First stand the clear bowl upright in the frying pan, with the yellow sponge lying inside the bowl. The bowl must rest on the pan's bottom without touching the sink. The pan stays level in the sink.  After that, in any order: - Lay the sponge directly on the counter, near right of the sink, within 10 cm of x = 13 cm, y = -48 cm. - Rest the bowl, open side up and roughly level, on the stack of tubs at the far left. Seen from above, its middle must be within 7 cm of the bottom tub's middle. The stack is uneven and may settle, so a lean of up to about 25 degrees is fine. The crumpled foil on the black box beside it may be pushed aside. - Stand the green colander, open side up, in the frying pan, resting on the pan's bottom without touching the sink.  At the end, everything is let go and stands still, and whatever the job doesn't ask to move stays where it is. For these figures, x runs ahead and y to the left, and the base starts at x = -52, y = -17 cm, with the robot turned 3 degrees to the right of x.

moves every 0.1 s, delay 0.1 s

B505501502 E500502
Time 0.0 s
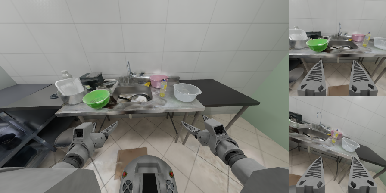C533 R576598339501532595594467510119e572559174 L443603337499536593600500501119e445557172 E500533

B510501501
B515502500
B520502500
B523503500
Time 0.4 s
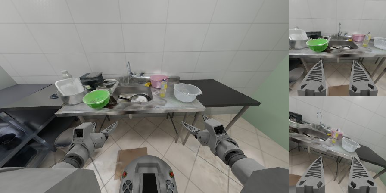C533 R576598340501532595594467510119e572559175 L443603338499537593600500501119e445557173 E500533

B524503499
B524503499
B524503500
B524504500
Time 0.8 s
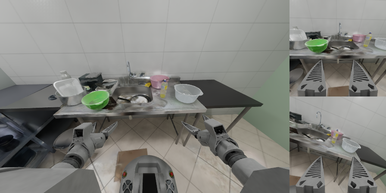C533 R572600337502532595594468509119e568561172 L440605336500536593600500500119e441558171 E500533

B525504499
B520503499
B520503500
B520503500
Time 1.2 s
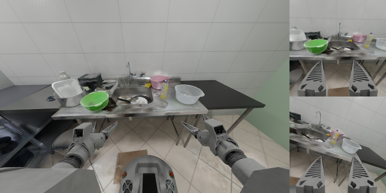C533 R573600340501532595594468510119e569561174 L440605338499536593600500501119e442559173 E500533

B521503499
B523504499
B524504499
B525504499
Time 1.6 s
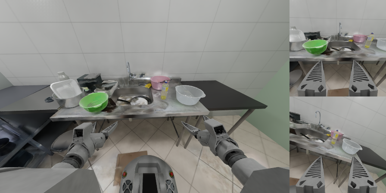C533 R572601340502532595594468509119e567562174 L439606339500536593600500500119e440560174 E500533

B520503500
B520503500
B520503499
B521504499
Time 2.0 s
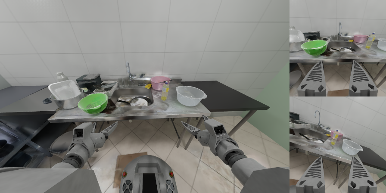C534 R571600337500532595594468511119e570561172 L439605334498536593600500502119e443558169 E500533

B524504499
B525504499
B520503500
B520503499
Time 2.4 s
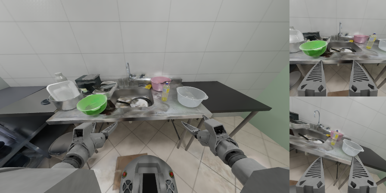C533 R572598337502532595594468509119e566559171 L439603336500536593600500500119e439557171 E500533

B520503499
B521503499
B524504499
B520503499
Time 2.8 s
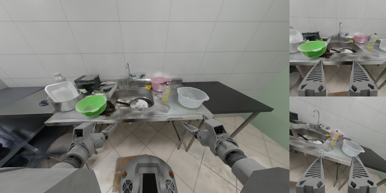C534 R569603338501532595594468510119e565564173 L436608336499536593600500501119e438561171 E500533

B520503500
B520503500
B522503499
B523504499
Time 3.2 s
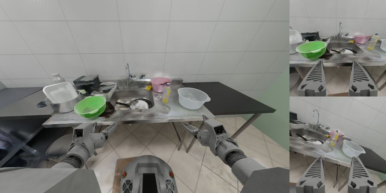C533 R572601338502532595594468509119e567562172 L439606337500536593600500500119e440559172 E500533

B524504499
B520503500
B520503500
B520503499
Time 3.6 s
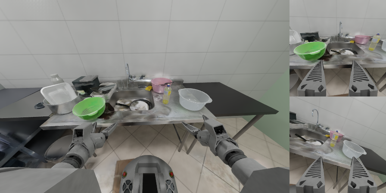C534 R572597337502532595594468509119e568558172 L439602335499536593600500501119e441556171 E500533

B522503499
B523504499
B524504499
B525504499
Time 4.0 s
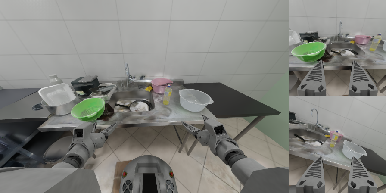C533 R571599337503532595594468508119e564560172 L438605338501536593600500499119e437558173 E500533

B520503499
B520503500
B520503499
B521503499
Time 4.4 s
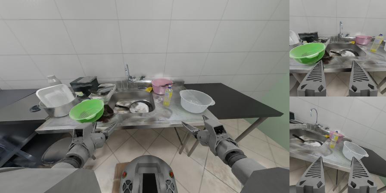C533 R574599338501532595594468510119e571560172 L441604335499536593600500501119e444558171 E500533

B523504499
B525504499
B520503500
B520503500
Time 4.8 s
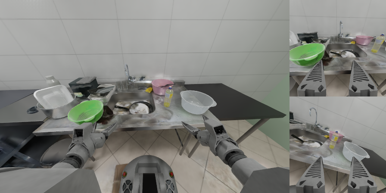C533 R573599337502532595594468509119e568560171 L440604336500536593600500500119e441557171 E500533

B520503499
B521504499
B523504499
B524504499
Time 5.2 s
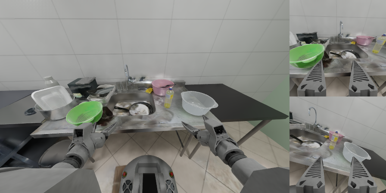C534 R573601336502532595594468509119e567562171 L440606336500536593600500500119e440559171 E500533

B520503499
B520503500
B520503499
B522503499
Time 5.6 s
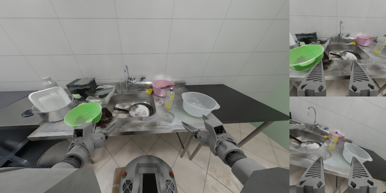C533 R572600337502532595594468509119e567561172 L439605336500536593600500500119e440559172 E500533

B523504499
B524504499
B524504499
B525504499
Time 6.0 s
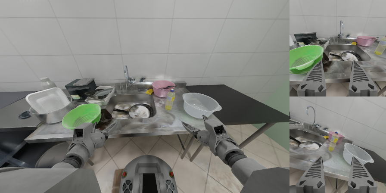C533 R574598337502532595594468509119e568559171 L441603336500536593600500500119e441556171 E500533

B525504499
B520503500
B520503500
B520503499
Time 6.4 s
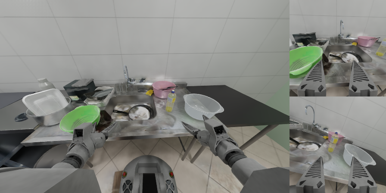C533 R572600336502532595594468510119e568561170 L439605334499536593600500501119e441559170 E500533

B521503499
B524504499
B520503500
B520503500
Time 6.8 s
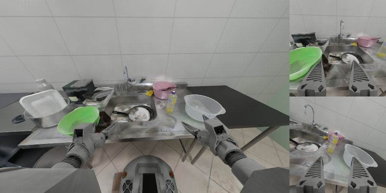C533 R575597336501532595594468510119e572558170 L442602334499536593600500501119e445555169 E500533

B520503499
B521504499
B523504499
B524504499
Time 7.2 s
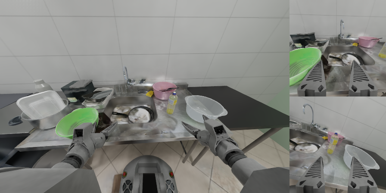C533 R572598338502532595594468509119e568559173 L440603337499536593600500501119e441557172 E500533

B525504499
B520503499
B520503500
B520503500
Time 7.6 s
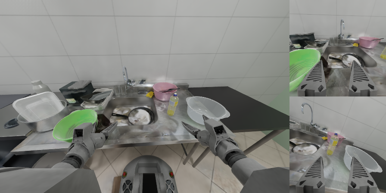C534 R576601332501532595594468510119e573562167 L444606331499536593600500501119e446560166 E500533

B521503499
B524504499
B520503499
B520503499
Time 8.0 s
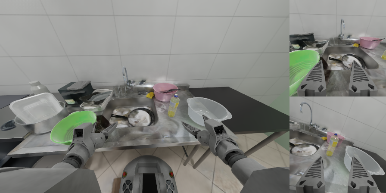C533 R573598338502532595594468509119e569558173 L441603337499536593600500501119e442556172 E500533

B520503499
B521504499
B523504499
B524504499
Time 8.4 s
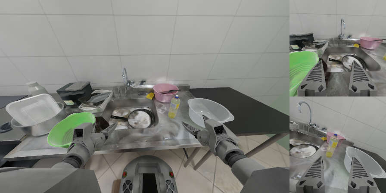C533 R573600338502532595594468509119e569561173 L441605337499536593600500501119e442558172 E500533

B525504499
B520503500
B520503500
B520503499
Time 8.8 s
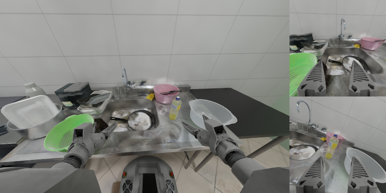C533 R574598338502532595594468509119e569559172 L441603337500536593600500500119e442556172 E500533

B521504499
B524504499
B525504499
B520503500
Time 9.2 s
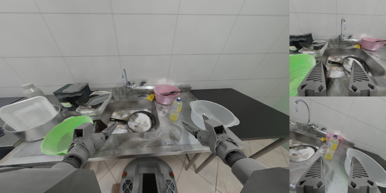C533 R574598339501532595594468510119e571559173 L441603337499536593600500501119e444556172 E500533

B520503500
B520503499
B517503499
B514503500
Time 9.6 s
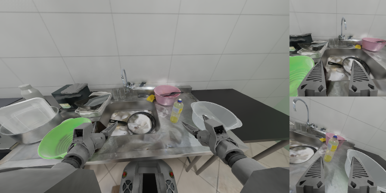C534 R572599336502532595594468510119e568560170 L439604334499536593600500501119e441558169 E500533

B510502500
B507502500
B505501500
hold
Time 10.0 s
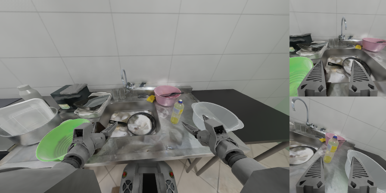C533 R573598340500532595594468511119e571559174 L441604336498536593600500502119e444558172 E500533

hold
R502500500500498499500 L507501510499503499500
R504500499500496498500 L514502519499507497500
R506500497500493498490 L520500528499509496494
R506500497500492498490 L522500532499510496494
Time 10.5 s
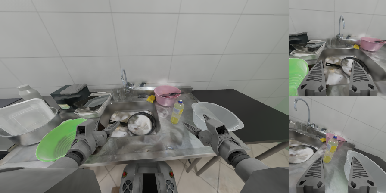C533 R575598339496531595592465516114e573559174 L445605342506538592600497495117e440567179 E500533

R507501497500493498495 L523499533499510496500
R508501496500492497490 L523500533498510496495
R509500496499490497490 L523500533498510496495
R509500496499490497496 L522500533499509497500e477531552
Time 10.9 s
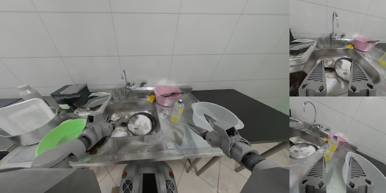C533 R579597338486532594588461526097e578558174 L454606354521540589598490481108e433583196 E500533

R509500496499490497490 L521500532499509497500e478525551
R510500496499490496490 L520502532498508498495
R511499497499490496495 L520502532498508499496
R511499498498490497489 L522502532498507499494
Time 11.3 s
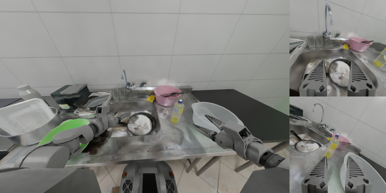C533 R584598336475535590581456539086e585557176 L462608366533542585594486470104e426593215 E500533

R512499497497490497489 L521503532498507499500
R512499497497490496495 L520503531498506500500
R512500497496491496496 L520503531498506501500
R513500498495491496495 L520504532498505501500e489500547
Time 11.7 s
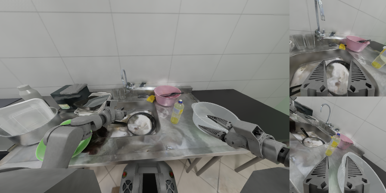C533 R588598334467540585574455550074e594557179 L470610376540544581592484463101e423596232 E500533

R513500497495491496500 L518504532498504501500e490498544
R513501497495492496500 L517505531498504502500
R514501497494493496500 L518506531498503503500
R514500498493493496500 L517506531498503503500
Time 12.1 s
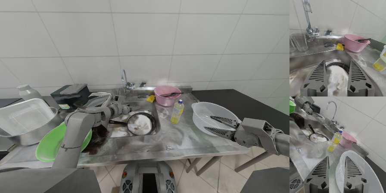C533 R595598332460550577563455563069e605555185 L480613389545547576589484457101e420596252 E500533

R514502497492493496500 L516506532498502504500
R514503496492494496500 L516506532498501504500
R514503496492494496500 L516505532498501504500
R514503496491495496494 L516506532498501505500e502487541
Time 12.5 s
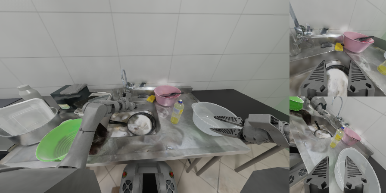C533 R602599331457560567555458573069e614552192 L488617401545552573588487455101e422594268 E500533

R515503497491495496494 L516507532498501505500e503485541
R514503496491495497500 L516506532499501505500
R513503496491496497500 L517504533499500505500
R513503497490496496500e520478519 L517504534499500505500
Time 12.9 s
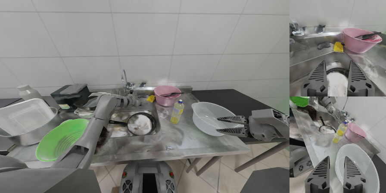C533 R608600329457570557548465580063e622547199 L496622412542558570588492454101e425589283 E500533

R510502497492497497500e517478516 L514501528499500504500
R509505495492497497500 L514501528499500504500
R511504495492497497500 L516504529499501504500e511478533
R511503497493497497500 L515502528499501504500e510478530
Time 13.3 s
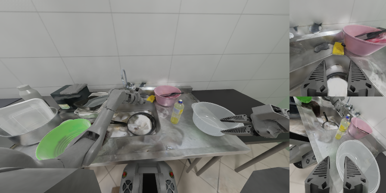C533 R613601328458578547542471586063e628541205 L503625422540563567588495452101e431583295 E500533

R508503498495498497500e508486512 L510500525500500503500
R505502499497499498500e506487507 L510499520500500503500
R502502498497499499500 L508500516
R501500500 L506499514500500502500
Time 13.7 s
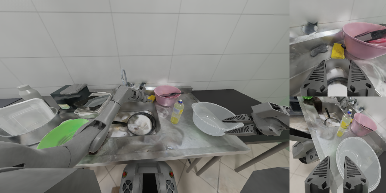C533 R615601327460581542540474588063e630537209 L507627429538565566588498452101e435576303 E500533

R501500500 L504500511
R501500499499499500500 L504499509
L504499508500500501500
R501500500499499500500 L503499507e500489509
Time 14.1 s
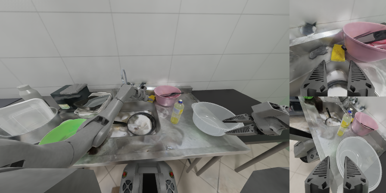C533 R616602327460582540539475589063e631536210 L509628433537566566588499452101e437573306 E500533

L503498506e499490508
R501499500499500499500 L499499507500500501500
R501499500 L501500506
L503498505
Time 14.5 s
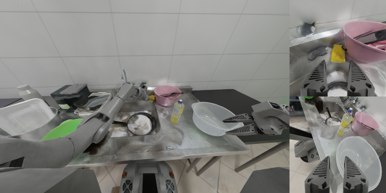C533 R616601327460582540539476589063e631536211 L509628434536567565588500452101e437571309 E500533

L503498503
L501498501
hold
hold
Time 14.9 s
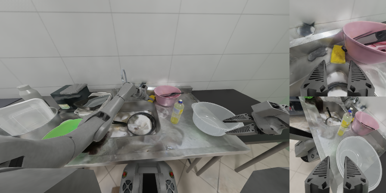C533 R616601327460583539539476589063e631536211 L510628435536567565588500452101e438569310 E500533

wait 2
R497506503499499500495 L504506507500501501500
R495513506499499500495 L507512513
R494517507 L506512516499501501500
R494517507 L506510515
R493517508 L505508515
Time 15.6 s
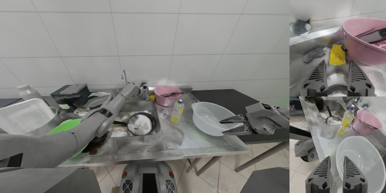C533 R614607329460583538538477590058e632537214 L513633440537568563587500450101e441564314 E500533

R493518508 L506508513500501501500
R493518508500501500495 L505507510
R494518508500501500495 L504505510
R493516507 L503504507
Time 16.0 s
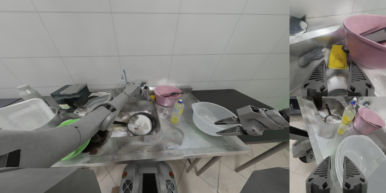C533 R612613332460583539538477589054e632538216 L515636443537568563586500449101e445560317 E500533

R493515506e500509507 L502503505
R495515506e500510506 L501502504
R495510510 L501501503
R498505507501500500460 L501500502501500500464
